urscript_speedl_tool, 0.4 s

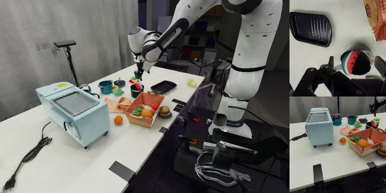R 1 384 906, 16 90 40, -64 40 -66, 80. Camera 598, 0 52 85, 100 0 0

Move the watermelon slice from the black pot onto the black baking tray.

speedl(in_tool([-0.114, 0.031, 0.104, 0.17, -0.17, 0.33]), a=5)
rq_move(39)
